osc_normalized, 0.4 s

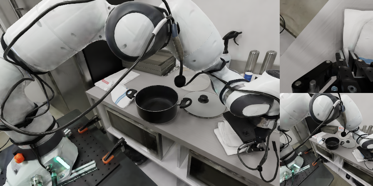R 560 -452 27, 0 0 -100, 66 75 0, 9. Camera 33 -464 609, 53 64 -56, 71 -69 -12

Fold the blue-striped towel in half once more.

[0.170, 0.192, 0.301, -0.047, 0.040, 0.006, 1.00]
